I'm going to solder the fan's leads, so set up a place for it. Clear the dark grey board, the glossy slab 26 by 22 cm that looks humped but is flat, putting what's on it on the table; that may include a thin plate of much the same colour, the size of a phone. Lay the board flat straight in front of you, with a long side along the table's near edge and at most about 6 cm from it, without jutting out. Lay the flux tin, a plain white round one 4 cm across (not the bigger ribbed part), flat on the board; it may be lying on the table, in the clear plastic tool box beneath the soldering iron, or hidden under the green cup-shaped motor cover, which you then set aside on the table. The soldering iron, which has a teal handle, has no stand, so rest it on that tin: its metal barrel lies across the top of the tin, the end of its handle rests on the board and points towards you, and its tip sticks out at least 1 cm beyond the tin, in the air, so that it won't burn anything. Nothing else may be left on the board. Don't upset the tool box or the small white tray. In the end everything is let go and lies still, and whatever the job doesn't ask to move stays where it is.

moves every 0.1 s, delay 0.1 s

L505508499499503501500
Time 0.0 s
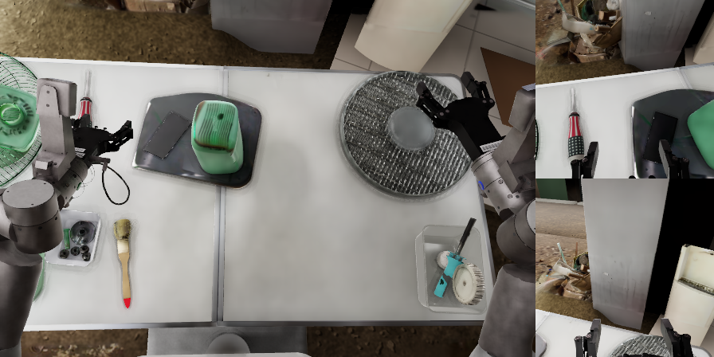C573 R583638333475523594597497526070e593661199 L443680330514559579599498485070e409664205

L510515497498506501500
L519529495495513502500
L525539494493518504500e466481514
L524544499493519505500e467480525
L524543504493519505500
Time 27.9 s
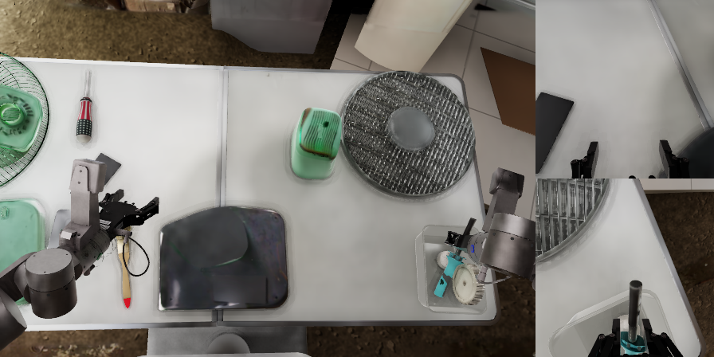C573 R619707276523596514589484458024e630592211 L454706300528570566596483477070e381638202

R500502499500500500476
R499501499500500500487
R499501499500500500490
R499501499500500500490
R499501499500500500490
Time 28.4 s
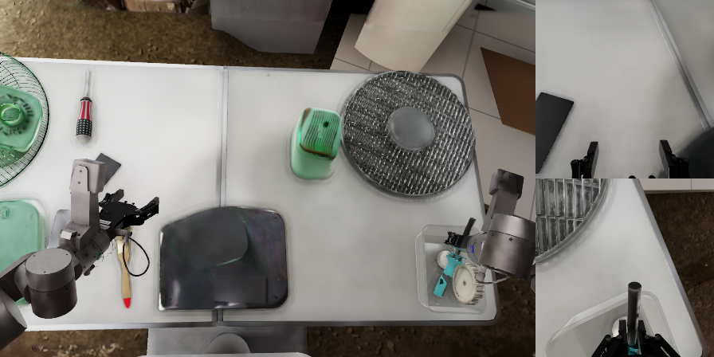C573 R620707276524596514589484457011e630592211 L454706300528570566596483477070e381638202

hold
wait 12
R497490503
R495479507
R493468516498495499490
R492464519495490498490
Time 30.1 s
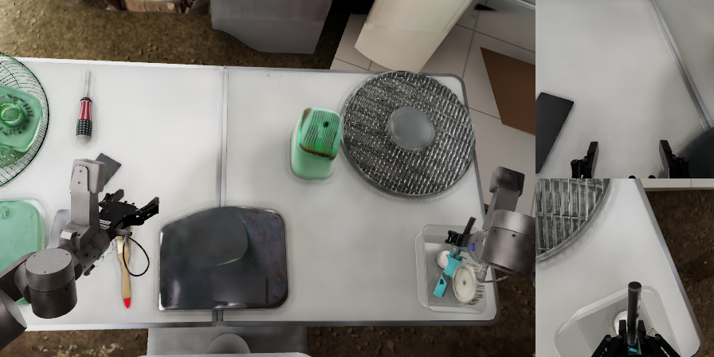C573 R618701277524597510590482460011e630593212 L454706300528570566596483477070e381638202

R479465523494485500490
R469466523493482502490
R457476522495481507490
R450484522497481511490
R446497515500484517490
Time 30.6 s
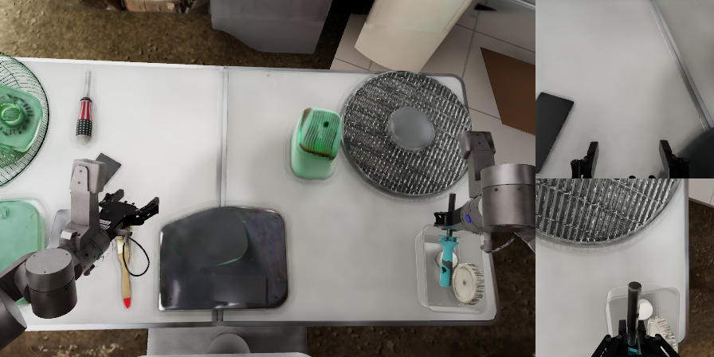C573 R600689284513599503599487494011e630601216 L454706300528570566596483477070e381638202

R443506511502486522490
R446516501500491522490
R446523498499496522490
R449532495496501520490
R451537493493505519490
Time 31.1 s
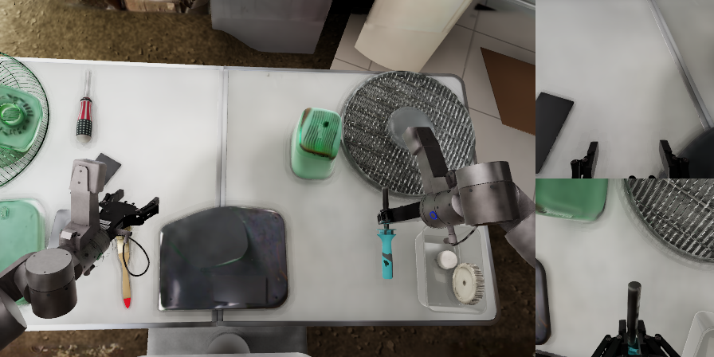C573 R570698286473596504596527508011e628610220 L454706300528570566596483477070e381638202

R462537495491508515490
R475536496489510511490
R487528500491508507490
R496522501494506505490
R500514503497504502490
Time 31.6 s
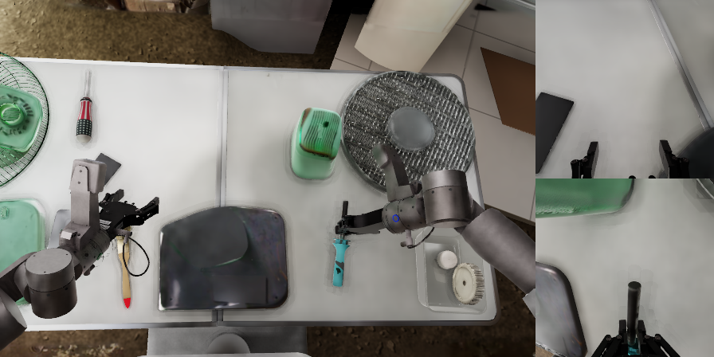C573 R557714284454589495589545491011e625623225 L454706300528570566596483477070e381638202

R503512502
R502505503500501500514
R503501503500501500513
R503499504501500500510
R503499503
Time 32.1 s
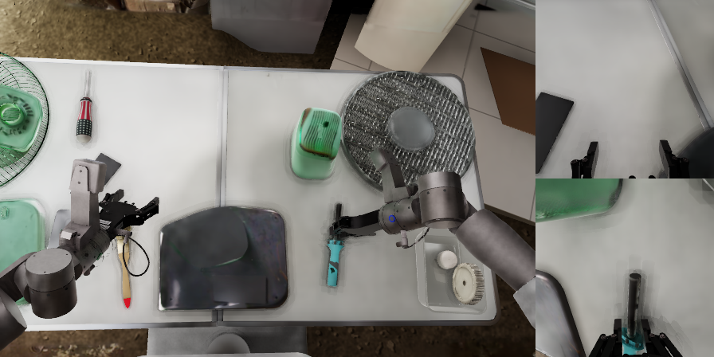C573 R557717284454589494588545490022e624625225 L454706300528570566596483477070e381638202

R503500503
R504500503
R503500503
R502500502
R502500501
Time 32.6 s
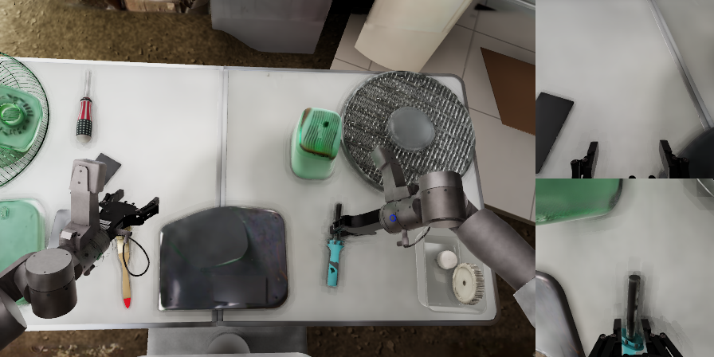C573 R557717285454589495589545490022e624625225 L454706300528570566596483477070e381638202

hold
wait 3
R504491501
R509482501
R509479503503493501500
R508482502506486503500
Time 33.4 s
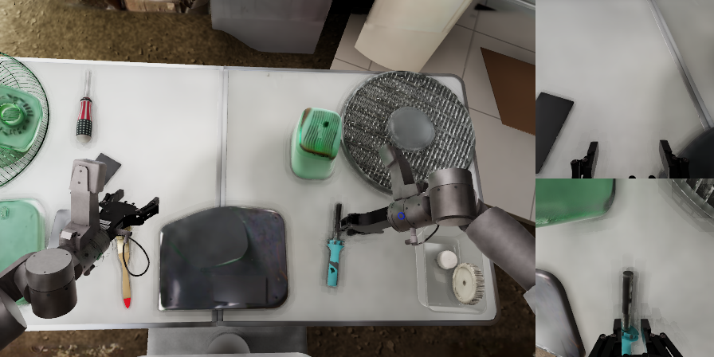C573 R561713285454589494589545493022e625622224 L454706300528570566596483477070e381638202

R510483501508482503500
R515483500509481501500
R518482500508481500507
R519482499507481499507
R523480499506481497509
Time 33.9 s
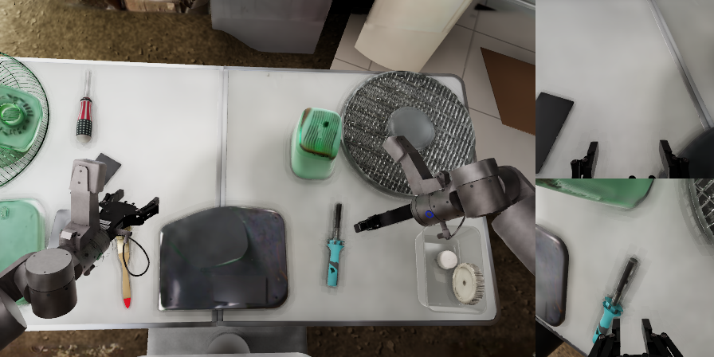C573 R570704285456589491584544530028e627616222 L454706300528570566596483477070e381638202

R525480497505481495506
R529479496505481493509
R532478495505481492506
R539478491504480488510
R543479487503480485507
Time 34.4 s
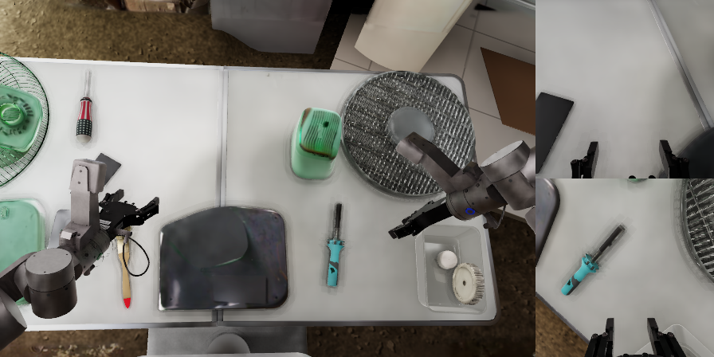C573 R589695282475596485574528561041e629606219 L454706300528570566596483477070e381638202

R546486481503480483510
R549494476503480482507
R541507474504483483500
R533517475506485485500
R518520481506489490500
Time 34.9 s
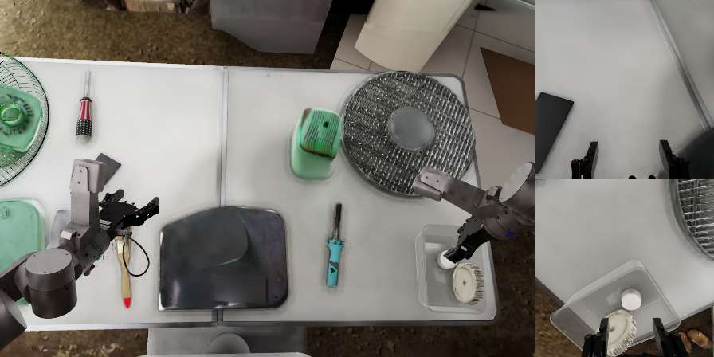C573 R613694273511599492555500583051e630595211 L454706300528570566596483477070e381638202

R508519487506492494500
R499511492503495498500
R496504492
R496501498
R495501498
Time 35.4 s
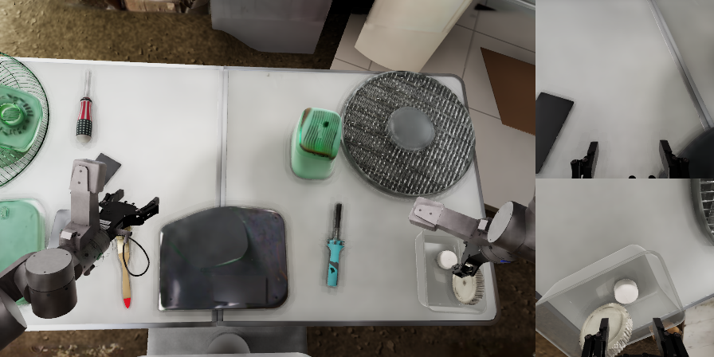C573 R616699270518598498550492586051e629591208 L454706300528570566596483477070e381638202

R495501498
R495501498
R497501499
R498500500
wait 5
R501510501
R502521502
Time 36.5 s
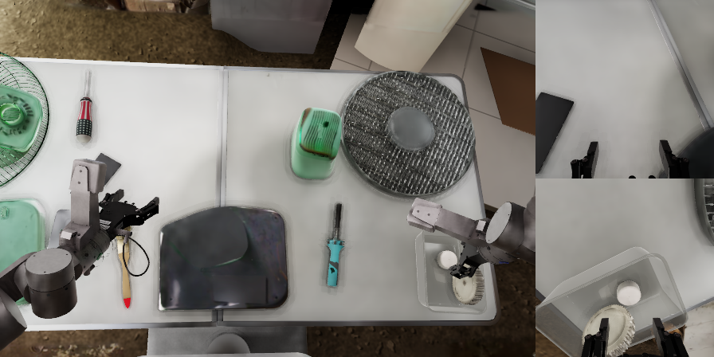C573 R614700270517599499549493587051e630592209 L454706300528570566596483477070e381638202

R506530500
R508534499
R508528497
R507521497
R506515498
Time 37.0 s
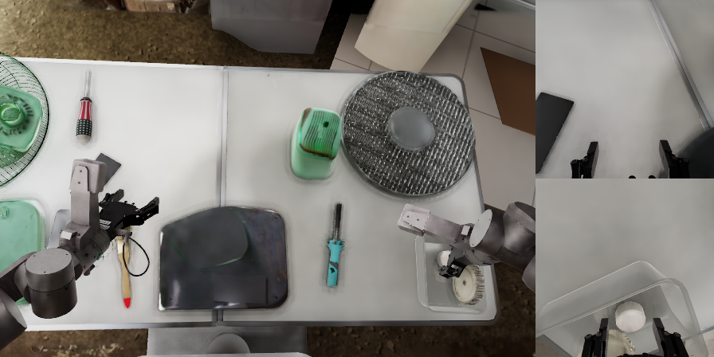C573 R616713270517599499549493587051e630598213 L454706300528570566596483477070e381638202

R505512498
R505506499500501500474
R504502500500501500474
R505501500500501499484
R505500500500501499489
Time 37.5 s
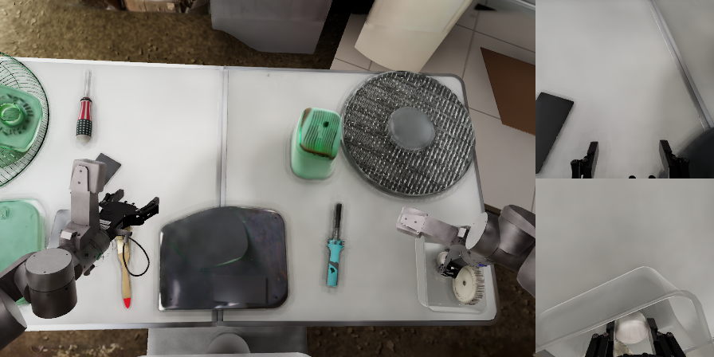C573 R616716270516599499549493587037e630599214 L454706300528570566596483477070e381638202

R505500500500501499489
R505500500500501499489
R505500500
R503500499
hold
hold
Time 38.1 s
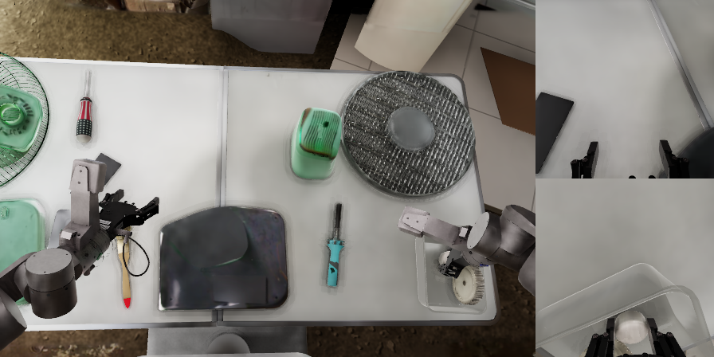C573 R617716270517599499549493587037e630599214 L454706300528570566596483477070e381638202

hold
hold
R492493501
R483486502
R479470504
R483458504
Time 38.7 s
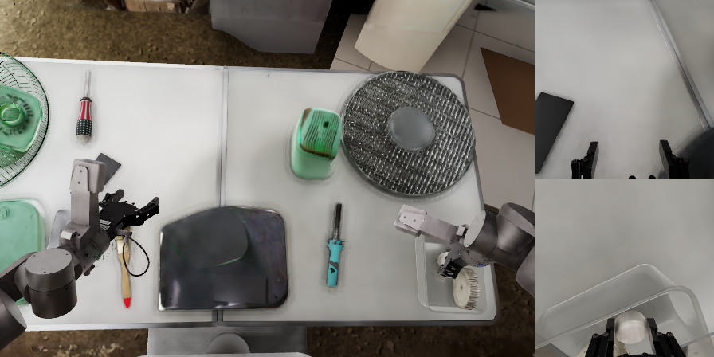C573 R613711269517599497550494586037e630598213 L454706300528570566596483477070e381638202

R484453506497503505490
R480455506493506510490
R471462512495509512490
R464468514497511514490
R448480514501511515490
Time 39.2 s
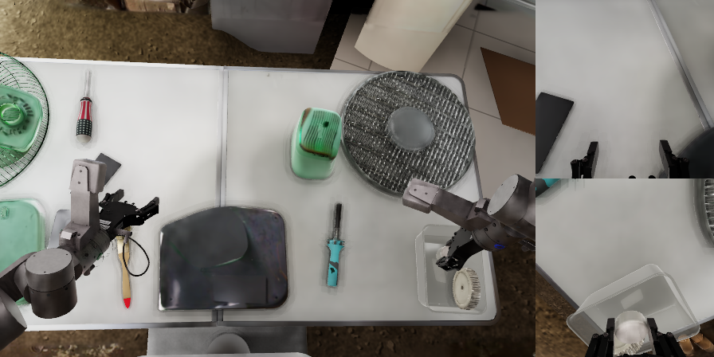C573 R599691271497599486560513579037e630596211 L454706300528570566596483477070e381638202

R442488514505512514490
R439496509507508512490
R445501506508505508490
R447503503508503506490
R448504502508502505490
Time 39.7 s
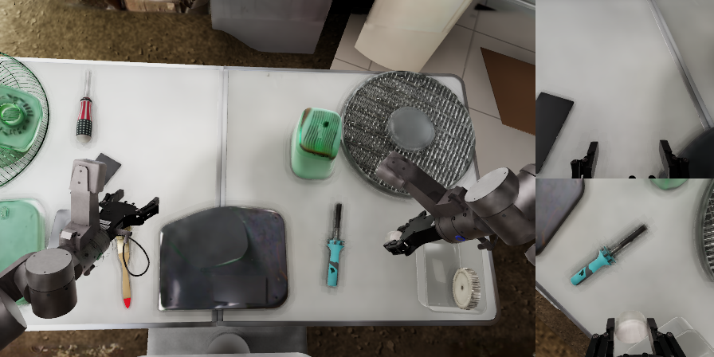C573 R573689277479598501571515569037e630601215 L454706300528570566596483477070e381638202

R449505502507502503490
R448505502507501503490
R447505502506499502490
R447506502506498501490
R446507503505497499490
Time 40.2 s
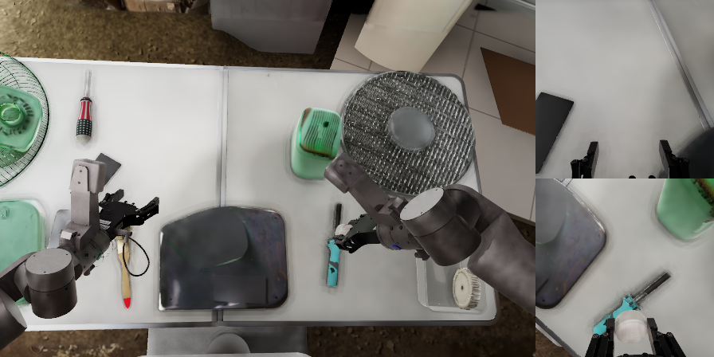C573 R550693281479597514574506567037e625614227 L454706300528570566596483477070e381638202

R445508502504497498490e471550539
R440511506502495496490
R437514509501494494490
R435518513499491490490
R438522513496488485490e421495580
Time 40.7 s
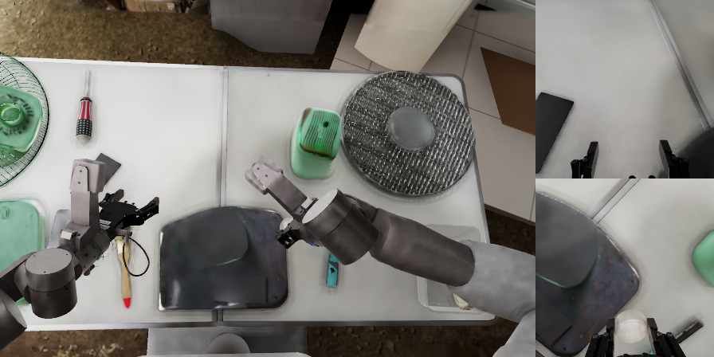C573 R522700285490598514568497573037e604632252 L454706300528570566596483477070e381638202

R452524514493486482490e420473575
R471523518492485479490
R485520514493490484490
R492516508495494490490
R499512505498497495490e476475515
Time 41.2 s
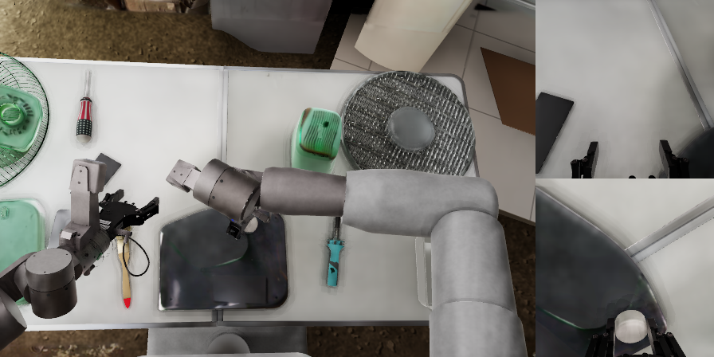C573 R508713287515599497551495586037e574626277 L454706300528570566596483477070e381638202

R501508507502498498490e488486507
R500504504501499499518
R499501502500500500518
R499500501500500500513
hold
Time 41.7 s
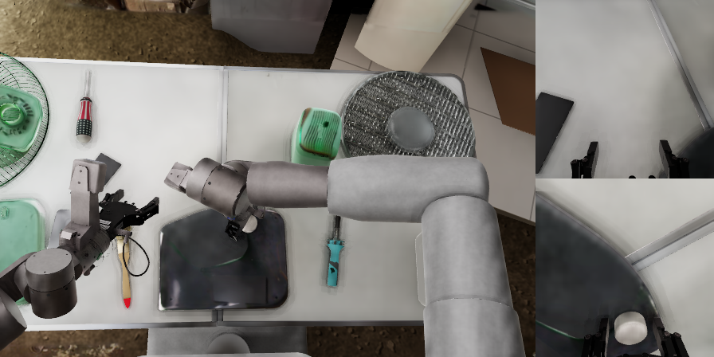C573 R508715289517599498549493587054e569621280 L454706300528570566596483477070e381638202

hold
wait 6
R499490500
R498480500
R499475502504504506500
R502476501507508513500e533473500
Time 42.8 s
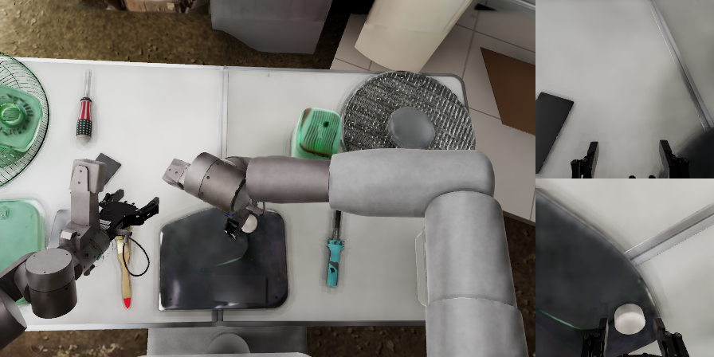C573 R507709289514599499552494585054e575616279 L454706300528570566596483477070e381638202

R518472498508514517495e558471490
R532467497508518517495
R546469493505524515488
R553471490502527513491
R560480491500529509486
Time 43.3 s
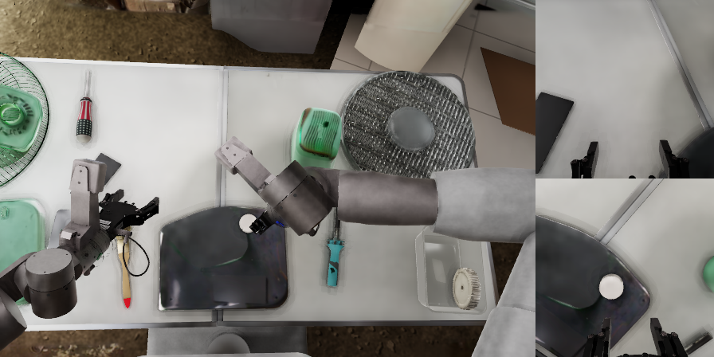C573 R524695287489599511580503559041e603607265 L454706300528570566596483477070e381638202

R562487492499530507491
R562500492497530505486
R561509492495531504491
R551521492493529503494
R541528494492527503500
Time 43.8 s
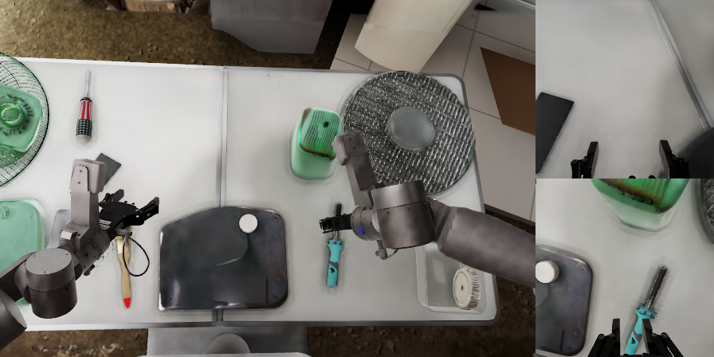C573 R553696284486598513599513509024e625604238 L454706300528570566596483477070e381638202

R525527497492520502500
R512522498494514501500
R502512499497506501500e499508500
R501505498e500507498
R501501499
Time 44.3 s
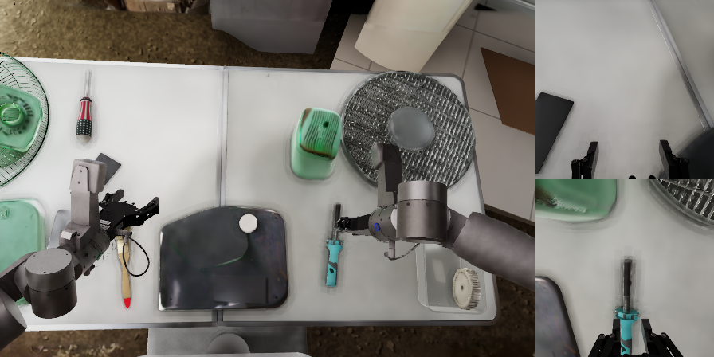C573 R559704283485599507598516487024e626606233 L454706300528570566596483477070e381638202

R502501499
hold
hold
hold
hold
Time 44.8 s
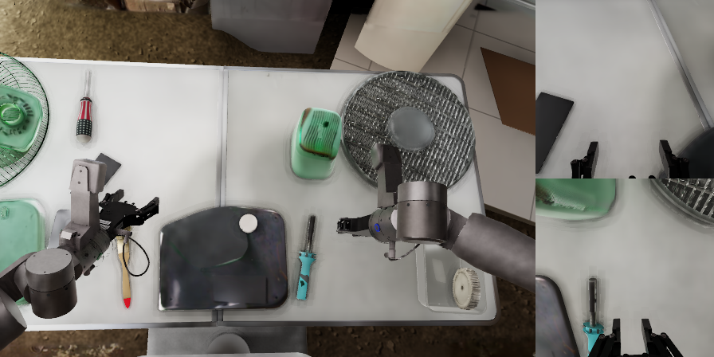C573 R559704283485599507598516487024e626607233 L454706300528570566596483477070e381638202

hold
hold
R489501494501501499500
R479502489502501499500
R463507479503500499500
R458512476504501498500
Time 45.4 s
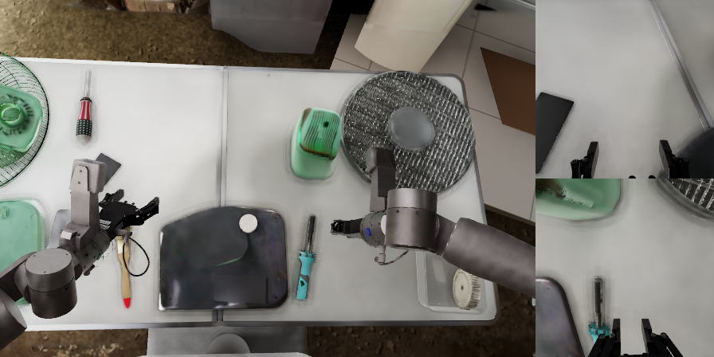C573 R554706282489599513598513483024e624610237 L454706300528570566596483477070e381638202

R462519478503500499500
R473524485503500499500
R486525492e488523510
R494524496e492518504
R498518499
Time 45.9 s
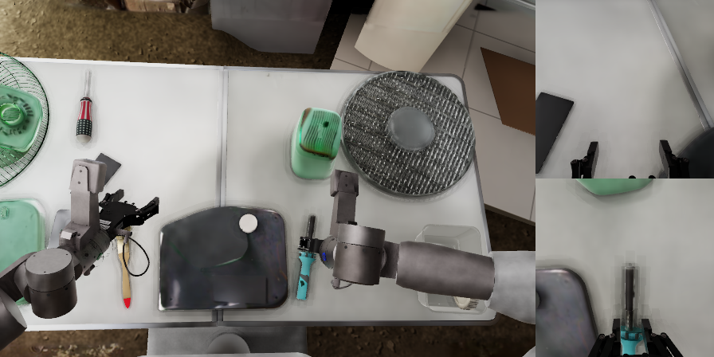C573 R542716277491598518598512483024e619618246 L454706300528570566596483477070e381638202

R497513500
R498507500500500500476
R499503499500500500476
R499501499500499500488
R499501498500499500491
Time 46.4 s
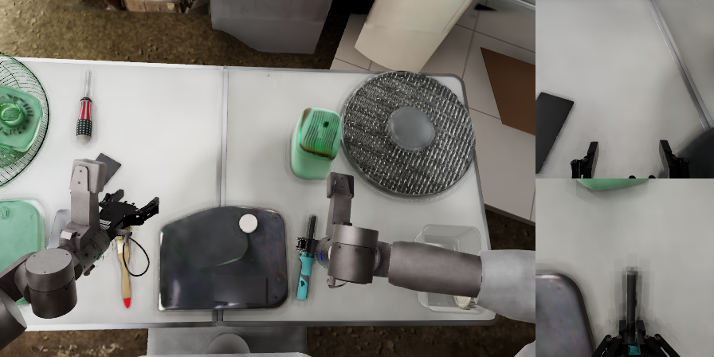C573 R542719278491598518598512483010e617620247 L454706300528570566596483477070e381638202

R499501498500500500491
R500500498499500500491
R500500498
hold
hold
